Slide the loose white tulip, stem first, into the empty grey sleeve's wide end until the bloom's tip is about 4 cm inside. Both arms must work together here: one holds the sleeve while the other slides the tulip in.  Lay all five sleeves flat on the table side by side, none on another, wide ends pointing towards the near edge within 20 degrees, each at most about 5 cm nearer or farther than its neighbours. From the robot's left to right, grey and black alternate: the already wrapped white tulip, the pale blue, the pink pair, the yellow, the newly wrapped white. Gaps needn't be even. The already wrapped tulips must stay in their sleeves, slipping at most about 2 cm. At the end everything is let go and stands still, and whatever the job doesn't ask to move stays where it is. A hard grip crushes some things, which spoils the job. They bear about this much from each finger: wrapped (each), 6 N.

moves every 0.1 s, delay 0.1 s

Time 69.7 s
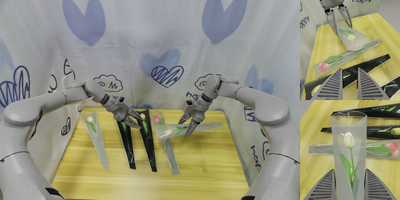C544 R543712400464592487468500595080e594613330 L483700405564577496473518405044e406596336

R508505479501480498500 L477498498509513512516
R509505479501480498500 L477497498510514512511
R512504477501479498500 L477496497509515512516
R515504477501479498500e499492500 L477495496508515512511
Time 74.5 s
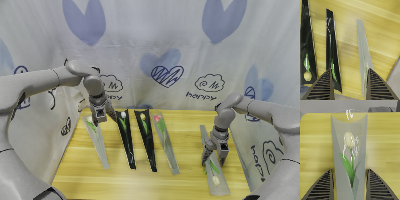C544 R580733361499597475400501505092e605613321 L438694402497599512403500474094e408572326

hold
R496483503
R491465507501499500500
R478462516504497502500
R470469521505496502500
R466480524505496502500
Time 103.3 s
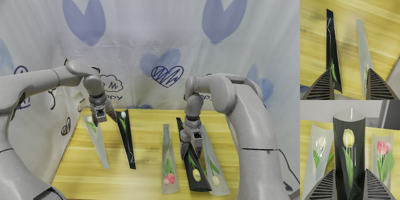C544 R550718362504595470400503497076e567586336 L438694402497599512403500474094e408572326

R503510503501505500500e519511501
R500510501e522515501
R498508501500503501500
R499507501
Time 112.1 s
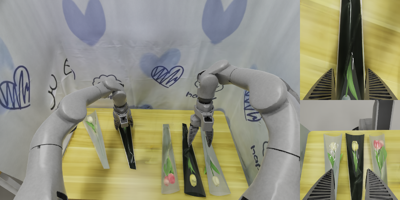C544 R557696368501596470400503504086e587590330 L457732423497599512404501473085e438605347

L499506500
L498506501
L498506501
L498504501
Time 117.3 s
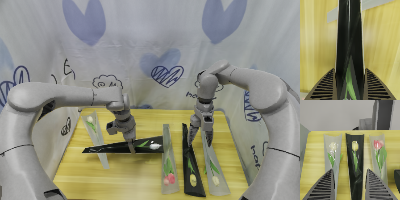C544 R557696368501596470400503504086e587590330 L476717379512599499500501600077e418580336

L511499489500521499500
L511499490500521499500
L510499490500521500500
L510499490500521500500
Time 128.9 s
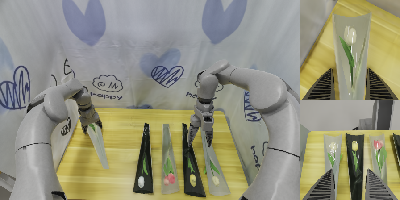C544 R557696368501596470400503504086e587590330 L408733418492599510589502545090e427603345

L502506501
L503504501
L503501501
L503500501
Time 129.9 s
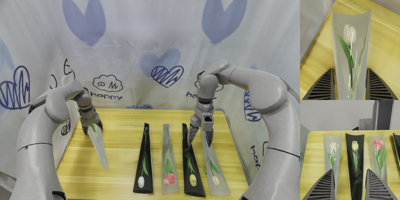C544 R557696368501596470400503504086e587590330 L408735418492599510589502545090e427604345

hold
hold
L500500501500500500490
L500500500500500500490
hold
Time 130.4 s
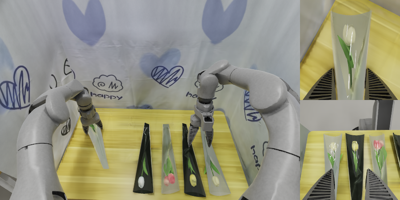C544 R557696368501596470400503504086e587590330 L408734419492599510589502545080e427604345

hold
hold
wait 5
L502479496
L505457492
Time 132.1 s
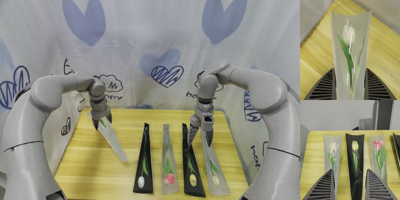C544 R557696368501596470400503504086e587590330 L429716416492599509581502559080e429584340

L523501500500494501500
L522501499500493500500
L530501499500490500500
L537501499500489500500
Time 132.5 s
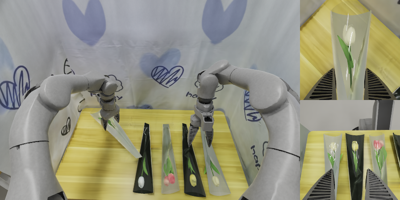C544 R557696368501596470400503504086e587590330 L443716415491599508572501569080e436583341

L522501498500494501500
L521501496500492501500
L530501495499487500500
L531501495499488500500e528502500
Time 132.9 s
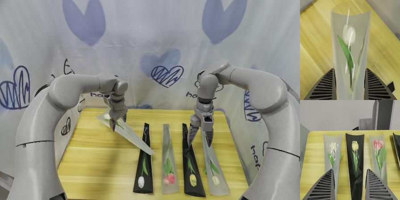C544 R557696368501596470400503504086e587590330 L454716414490599506561502579080e443583341

L529502494500486501500e530501498
L534499494501484501500
L522498496501489501500
L516500492500488501500
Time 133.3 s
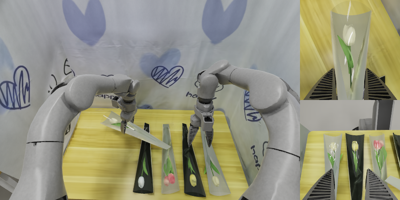C544 R557696368501596470400503504086e587590330 L465716411489599504546502589080e453584340

L522501488500483501500
L522502484500481501500e524500495
L517501483500481501500e522499494
L512499485500481501500
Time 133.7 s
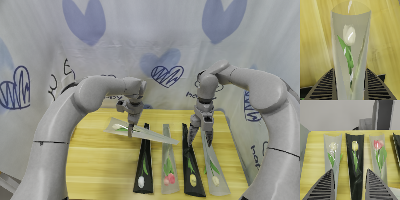C544 R557696368501596470400503504086e587590330 L473717405488599500521502598080e459584338

L510499483500481500500
L505500482500480500500
L502500480500480501500
L499499480500481501500
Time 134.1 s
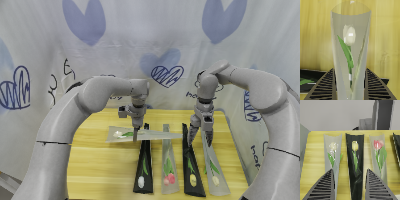C544 R557696368501596470400503504086e587590330 L476717397488599497493502600080e461582337

L497499480500481501500
L494499481500480501500
L492499480500480500500
L490499480500480500500
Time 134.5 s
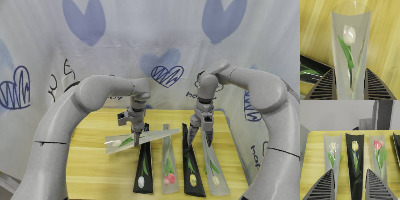C544 R557696368501596470400503504086e587590330 L475718389489599494467502594080e458580337

L489499481500480500500
L489499481500480500500
L488498482499480500500
L488498483499481500500e491492497
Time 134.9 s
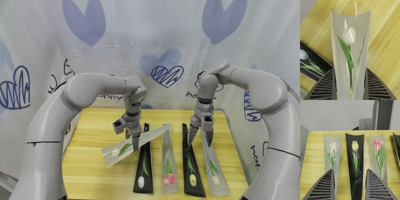C544 R557696368501596470400503504086e587590330 L471718381492599491441503581080e453578337

L487499484500481501500e493490496
L490498487501481500500
L490498488501481500500
L491498490501481500500
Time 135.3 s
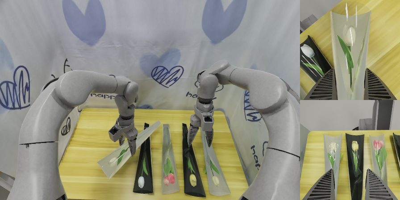C544 R557696368501596470400503504086e587590330 L465718374494599488421502561080e449575336

L492498491501481499500
L492498492501481499500
L493498493501480500500
L495498495501480500500
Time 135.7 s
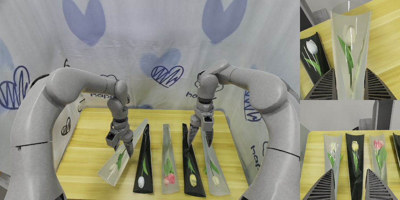C544 R557696368501596470400503504086e587590330 L461718369497599486407503537080e444571335

L495498496501481500500e480494497
L495501497501482500500e476497498
L497505496501483499500
L498509498501489499500
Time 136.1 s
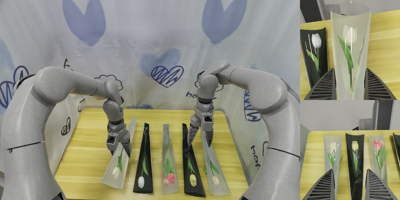C544 R557696368501596470400503504086e587590330 L459719367500599487401502512080e439570334

L500509501500495500500
L500508501500497500500e485509504
L500507501e481508504
L499507500500497499500
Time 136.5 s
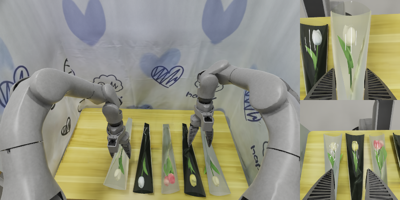C544 R557696368501596470400503504086e587590330 L459721367501599487400502507080e436572335

L499507500
L500507501500498500500
L500507501
L500504501e488506501
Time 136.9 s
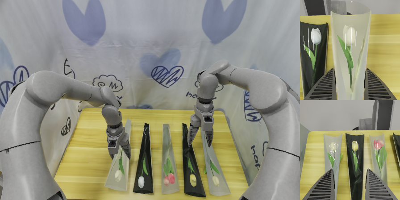C544 R557696368501596470400503504086e587590330 L459724366502599486400502505080e433574336

L500502502e488504500
L499502502
hold
L499500502
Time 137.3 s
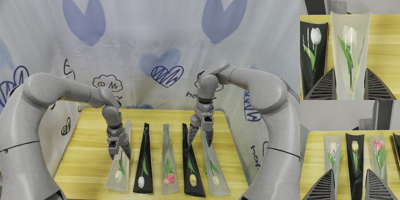C544 R557696368501596470400503504086e587590330 L459724366502599486400503504080e431575336

L499500502
hold
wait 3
L500507500
L500513500
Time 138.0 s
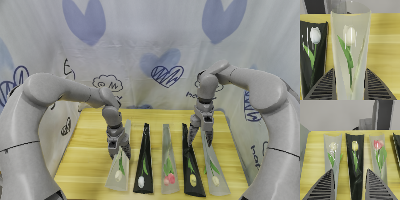C544 R557696368501596470400503504086e587590330 L459725367502599487400502504080e431575336

L501514499
L501512500e494510504
L501507500e492507502
L499506499
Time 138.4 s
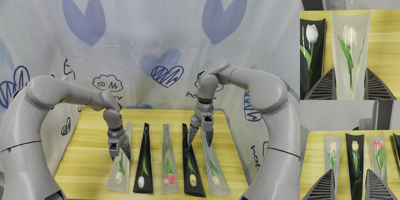C544 R557696368501596470400503504086e587590330 L459729367502599487400502505080e430578338

L500506500
L500506500
L501506500
L501506501
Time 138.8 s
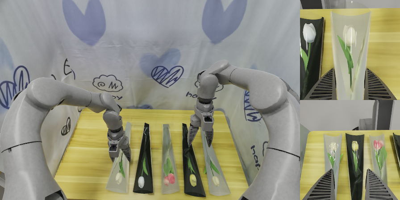C544 R557696368501596470400503504086e587590330 L459732366502599487400502504080e429580339

L501506501
L501504500
L501502500e495503500
Le495502500
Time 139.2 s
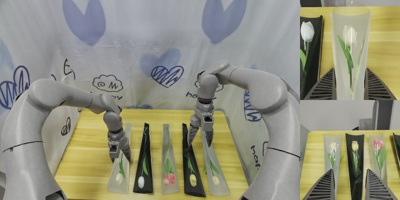C544 R557696368501596470400503504086e587590330 L459733367502599487400502505080e429581339

hold
hold
hold
L500500500500499500512
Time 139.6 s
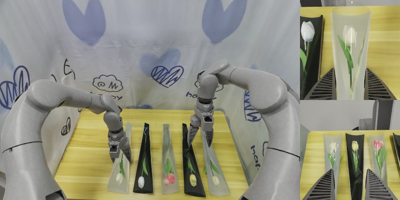C544 R557696368501596470400503504086e587590330 L459733367502599487400502504080e428582339

L500500500500499500512
L500500499500499500508
hold
hold
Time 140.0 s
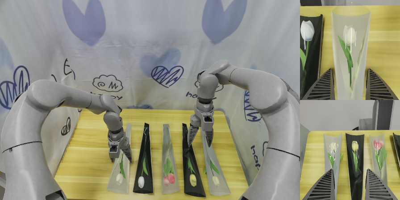C544 R557696368501596470400503504086e587590330 L459733367502599487400502504092e428582339

hold
hold
L500477500
L500453500
L501440501
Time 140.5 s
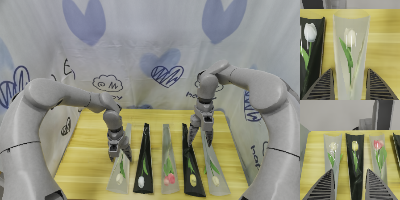C544 R557696368501596470400503504086e587590330 L459725366502599487400502503092e427577337

L500439502
L500463501e491482486
L500486501e492495494
L500499498
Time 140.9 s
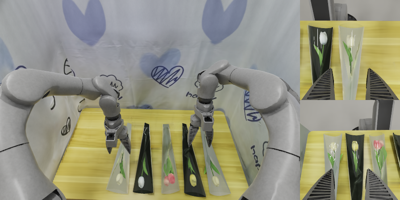C544 R557696368501596470400503504086e587590330 L459710367502599488400502503092e425568331

hold
hold
hold
hold
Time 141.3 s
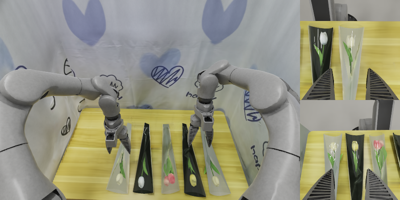C544 R557696368501596470400503504086e587590330 L459710367502599487400502503092e424568331

hold
hold
hold
hold
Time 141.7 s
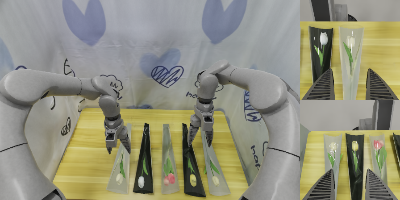C544 R557696368501596470400503504086e587590330 L459710367502599487400502503092e424569331

hold
hold
hold
hold
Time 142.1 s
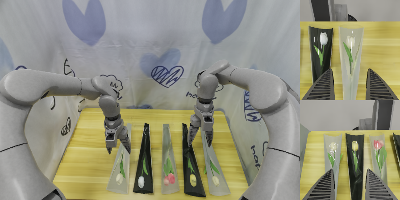C544 R557696368501596470400503504086e587590330 L459710367502599487400502503092e424569331

done
